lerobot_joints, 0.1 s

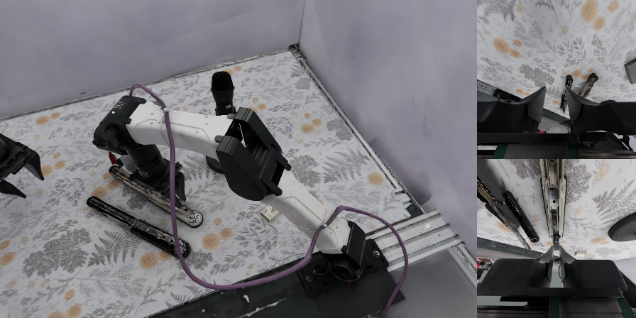R joints 48 138 128 -88 -2 9, 261 1 68, -11 -9 -99, 62 -78 0, 12. L joints -1 111 104 -77 -7 -45, 367 296 141, 11 11 -99, 71 -71 0, 46. Camera -124 -19 729, 55 -19 -82, -34 -94 -1
{"right_j1.pos": 48.0, "right_j2.pos": 138.2, "right_j3.pos": 128.3, "right_j4.pos": -87.9, "right_j5.pos": -2.3, "right_j6.pos": 9.2, "right_grip.pos": 13, "left_j1.pos": -0.9, "left_j2.pos": 111.2, "left_j3.pos": 104.3, "left_j4.pos": -77.0, "left_j5.pos": -6.6, "left_j6.pos": -45.2, "left_grip.pos": 51}

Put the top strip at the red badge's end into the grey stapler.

{"right_j1.pos": 48.1, "right_j2.pos": 138.3, "right_j3.pos": 127.8, "right_j4.pos": -87.6, "right_j5.pos": -2.3, "right_j6.pos": 9.1, "right_grip.pos": 8, "left_j1.pos": -0.9, "left_j2.pos": 111.2, "left_j3.pos": 104.3, "left_j4.pos": -77.0, "left_j5.pos": -6.6, "left_j6.pos": -45.2, "left_grip.pos": 51}
